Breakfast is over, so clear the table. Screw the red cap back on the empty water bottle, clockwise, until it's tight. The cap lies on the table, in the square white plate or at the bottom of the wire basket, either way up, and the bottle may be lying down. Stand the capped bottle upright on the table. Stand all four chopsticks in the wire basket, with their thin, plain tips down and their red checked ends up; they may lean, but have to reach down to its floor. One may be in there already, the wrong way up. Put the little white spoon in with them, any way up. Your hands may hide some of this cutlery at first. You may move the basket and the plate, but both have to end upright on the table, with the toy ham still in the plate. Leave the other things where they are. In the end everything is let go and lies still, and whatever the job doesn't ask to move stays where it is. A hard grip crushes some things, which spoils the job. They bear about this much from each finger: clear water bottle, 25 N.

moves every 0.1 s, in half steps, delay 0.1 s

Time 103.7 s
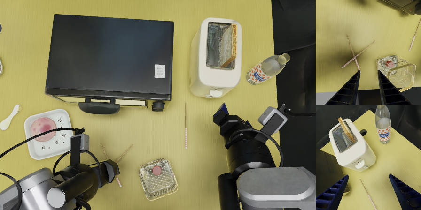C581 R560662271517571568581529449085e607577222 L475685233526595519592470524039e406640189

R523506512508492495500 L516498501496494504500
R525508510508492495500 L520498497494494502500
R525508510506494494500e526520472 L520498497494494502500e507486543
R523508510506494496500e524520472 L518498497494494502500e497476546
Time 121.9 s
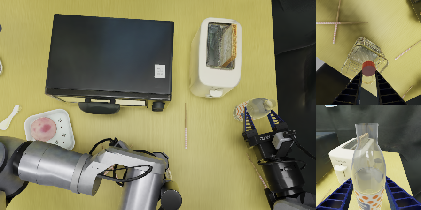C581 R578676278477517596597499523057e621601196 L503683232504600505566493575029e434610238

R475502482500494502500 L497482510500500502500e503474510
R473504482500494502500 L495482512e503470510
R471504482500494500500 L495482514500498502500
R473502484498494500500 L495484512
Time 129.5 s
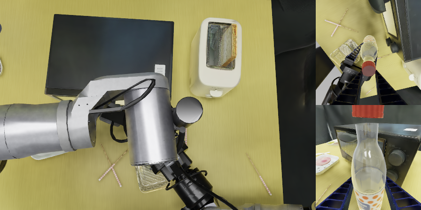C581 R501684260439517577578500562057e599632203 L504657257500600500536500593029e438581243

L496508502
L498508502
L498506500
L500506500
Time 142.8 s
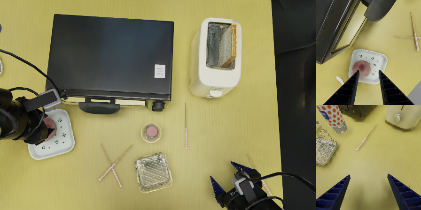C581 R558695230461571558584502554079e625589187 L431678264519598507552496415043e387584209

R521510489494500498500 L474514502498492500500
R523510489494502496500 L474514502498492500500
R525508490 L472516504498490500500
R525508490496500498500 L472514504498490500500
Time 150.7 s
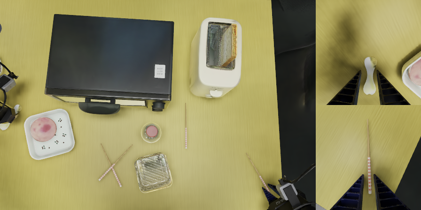C581 R601716213474587543588503547022e626586181 L384716275503600506586500450035e401612220

hold
hold
R502502502
R502504504
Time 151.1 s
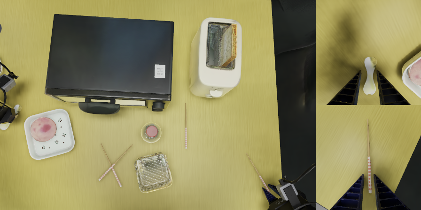C581 R602715213475587543588503547022e626585181 L384716275503600506586500450035e401612220

R502506504
R500500500
hold
hold
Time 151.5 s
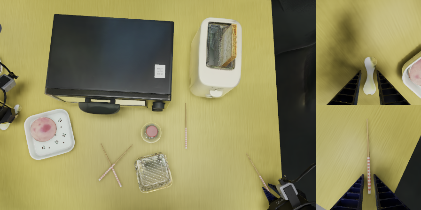C581 R602716214475587543588502548022e626586181 L384716275503600506586500450035e401612220

hold
R500500500500500500478 L500500500500500500466
R500500500500500500478 L500500500500500500466
R500500500500500500491 L500500500500500500480
L500500500500500500484
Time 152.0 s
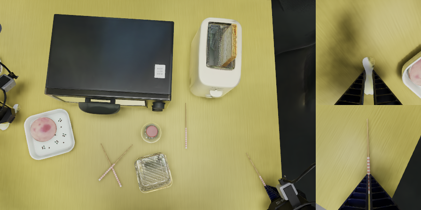C581 R602716213475587543588502548005e626585181 L384716275503600506586500450017e401611220

L500500500500500500484
L500500500500500500484
R491470507492502503496 L521472491498490496490
R481440515484506505496 L543442483498480494490
R470424530479508509496 L568434476498474494490
R456426527473508512496 L588444468497470492490
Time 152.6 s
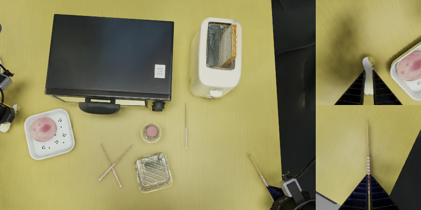C581 R600708214474590535589509544005e625578181 L389708273505600505592498462017e395605216

R470448524482504507496 L568462476497482492490
R483470519492502503496 L539476487498494496490
R489482507492502501496 L527484492500492498490
R489482509492502501496 L524484494500492498490
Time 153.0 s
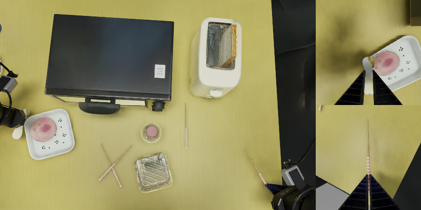C581 R594699217470592524590519538005e624570182 L400701268508600504596493474017e390598212

R489482509494502504496 L524484494500492500490
R489480509494502504496 L525484492500492500490
R491482507492502501496 L525484492500492498490
R491486507494502502496 L516486493500494498490
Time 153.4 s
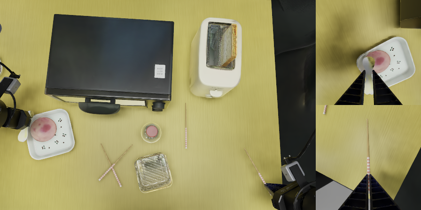C581 R592696218469593519591523535005e624568182 L405699266509600504598492481017e388595211

R491486507496500502496 L518486495500494500490
R492484505494502504496 L522486493500492500490
R489482507492502503496 L527486492500492500490
R491482507492502501496 L525486492500492500490
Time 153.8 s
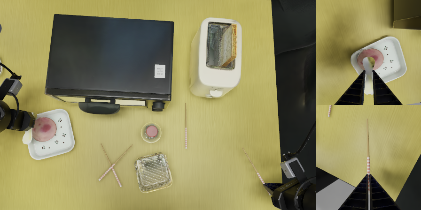C581 R590693218467593514591527533005e623567182 L409696265509600504599492487017e388593210

R491482509494502502496 L527484492500492498490
R491484507492502503496 L525484492500492498490
R490484505492502503496 L523484491500492500490e496500494
R493488508 L518488495e496502494
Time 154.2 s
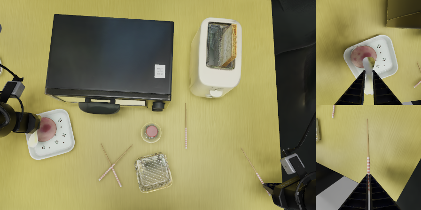C581 R588689219465593509590531529005e623566183 L414693263509599504599491494017e387591209

R494488506494502502496 L520490493500494500490
R492486503492504501496 L523488491500492500490
R489484507494504502496 L527484492500494500490
R490484505492502503496 L525486492500492500490
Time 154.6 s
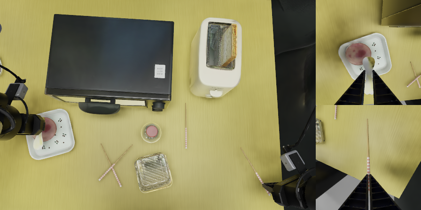C581 R586687219464593505591533525005e623566183 L419691261509600504600491499017e386591209

R490484505492502503496 L526486494502492500490
R491486507494502502496 L524486494502492500490
R490486505492502501496 L527484492500494500490
R492488505494502502496 L518488495500496500490
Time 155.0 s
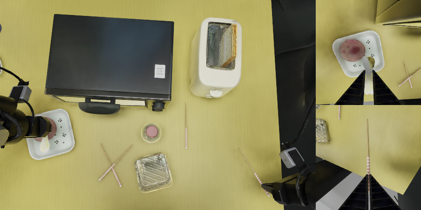C581 R584684219463593499590537522005e623566184 L424689259508600505599492506017e386590209

R492488505496502502496 L520488495502494500490
R490488503494502504496 L524488494502492500490
R490488505492502503496 L529486492502494500490
R490488505492502501496 L527488492502494502490
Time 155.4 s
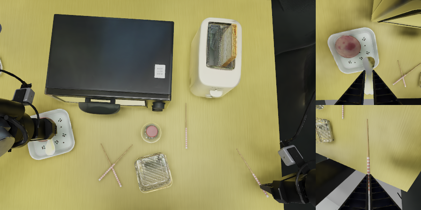C581 R582681219461592495590540518005e623567185 L428687257508600506599492511017e387590209

R490486505492502501496 L527488492500494502490
R490486503492502503496 L529488492500492500490
R490486503492502503496 L529488492502492500490
R492490503 L522490493
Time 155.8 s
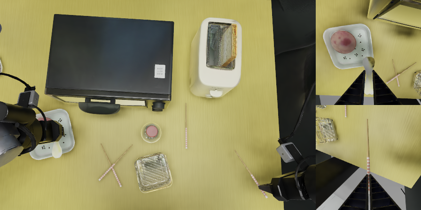C581 R580679219459590489589542514005e623569186 L433685255506600506598493517017e387589210

R492492505496502502496 L522490495502496500490
R490490501492502501496 L524490496502492502490
R488488503492502501496 L531490492502494500490
R488488505492502501496 L531490492502494500490
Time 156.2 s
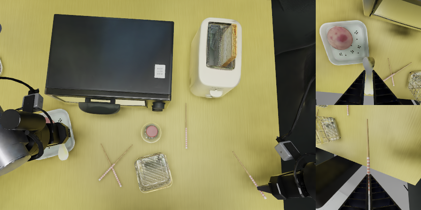C581 R578677219458589485589544511005e623570188 L438684253505600507597494522017e388590212

R488490503492504503496 L529490492502492502490
R488490503494504504496 L529490492502494502490e507516511
R490490501492502501496 L529490492502494500490e507516509
R492492503494500502496 L522494493
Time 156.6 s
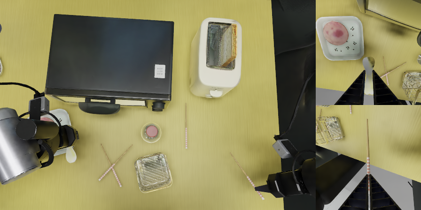C581 R575675219455587480588546506005e623572189 L443682252503600508596495528017e390592214

R490492505494502502496 L522496493500496502490
R488492503492504501496 L524494494502492502490
R486492503492502501496 L531492492502494502490
R486492503492502501496 L529494492502494502490
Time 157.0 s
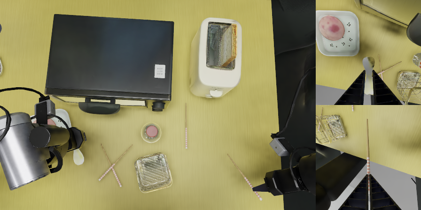C581 R573673218454585476588548502005e623574191 L448681250501600509594496533017e391594216

R486492505494502504496 L531494492504494502490
R486492503494502504496 L527494492502492502490
R488494503492502501496 L529494492502494502490
R488494503494502502496 L522496495502496502490
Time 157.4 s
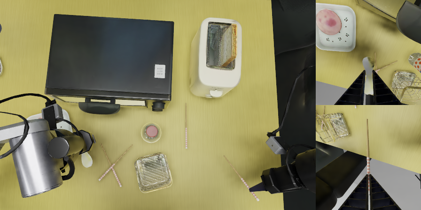C581 R570672218452583471587549498005e623576194 L453680248499599510592497538017e395596219

R487496507496502502496 L520496493502496502490
R487498507494502502496 L518496495502494502490
R487498507494502502496 L520498495502496500490
R489498507 L516498497504496500490
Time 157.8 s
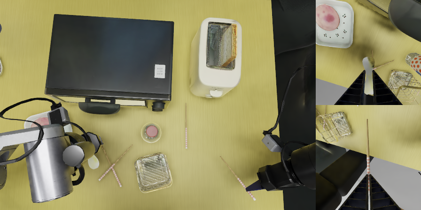C581 R567671219451581468586550494005e623579196 L457680247497599511591498542017e398598223

R492498505496500500496 L514498497502496502490
R492498505496500502496 L514496497
R494498506496502502496 L514498499502498502490
R494498506 L510498497502496502490
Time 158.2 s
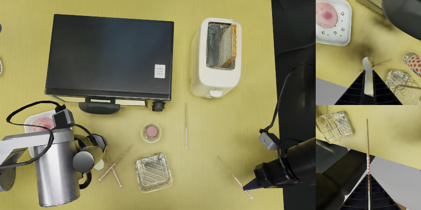C581 R565671219450579466586551492005e622581198 L460680246495599512590499544017e400599225

R494498506 L510498497
R494498504498500500496 L510498499502498500490
R494498504496500500496 L510498499
R494500504 L510498499502498500490
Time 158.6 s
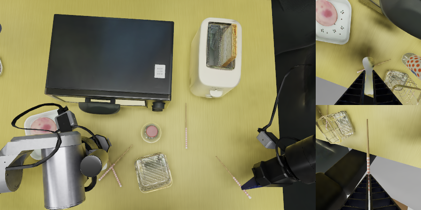C581 R564670220450579464586551491005e622582199 L462680246494599512589499546017e403600226

R494500504498502502496 L510498499502496502490
R494500504 L510498497
R496500504496500500496 L510498499
R496500502 L508498499502498500490
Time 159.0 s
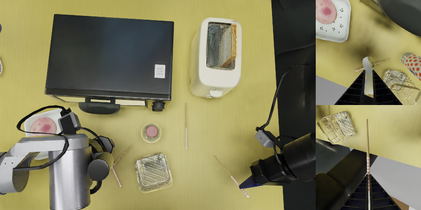C581 R563670220449578463585551489005e621583200 L464679245493599513588500547017e405601228

R496500504498502500496 L510498499502496500490
R496500504496502500496 L510498499e513488513
R496500502 L506498500e509484511
hold
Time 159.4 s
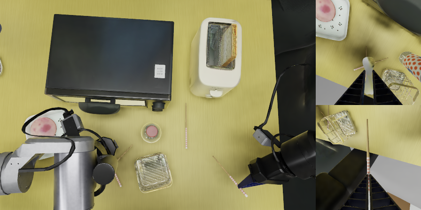C581 R562670221449577462585551488005e621584201 L466679245493599513587500549017e406601229

hold
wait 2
L512498497502494502490
L523498491504490504490
L529498490504490502490
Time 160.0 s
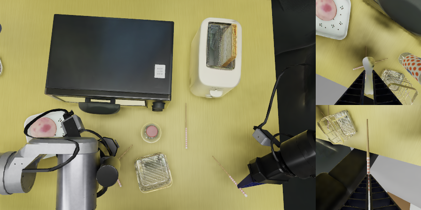C581 R562670221449577462585551487005e621585202 L467679244491599514585500552017e408600230

L527498488504490502490
L527498488504492502490e537490522
L523500489502494502490e533482522
L523498491502492504490
